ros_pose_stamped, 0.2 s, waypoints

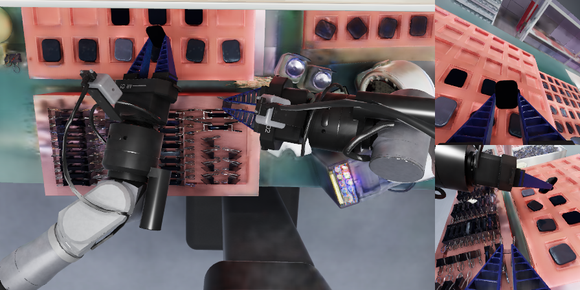R 305 73 189, 7 88 -46, 98 -15 -15, 14. L 413 198 190, 93 -14 -33, 5 -87 49, 34. Camera 368 92 788, -22 0 -97, 1 -100 0
right_pose: {position: {x: 0.3050, y: 0.0729, z: 0.1888}, orientation: {x: -0.674, y: -0.525, z: -0.350, w: 0.384}}
right_gripper: {position: 0.0142}
left_pose: {position: {x: 0.4128, y: 0.1983, z: 0.1903}, orientation: {x: 0.798, y: 0.164, z: 0.545, w: 0.198}}
left_gripper: {position: 0.0342}

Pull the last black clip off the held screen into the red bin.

right_pose: {position: {x: 0.2711, y: 0.0649, z: 0.1824}, orientation: {x: -0.657, y: -0.568, z: -0.337, w: 0.363}}
right_gripper: {position: 0.0000}
left_pose: {position: {x: 0.4229, y: 0.1752, z: 0.1934}, orientation: {x: 0.822, y: 0.135, z: 0.524, w: 0.176}}
left_gripper: {position: 0.0204}
